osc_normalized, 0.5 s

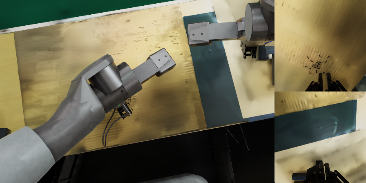R 526 -310 69, 12 -12 -99, 97 -19 14, 3. L 444 14 19, 0 0 -100, -91 -42 0, 9. Camera 298 -6 968, 17 -3 -98, -19 -98 0

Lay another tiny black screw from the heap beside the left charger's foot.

[-0.016, -0.034, -0.272, 0.000, 0.000, 0.000, 1.00, -0.013, 0.009, -0.078, 0.000, 0.000, 0.000, 0.76]
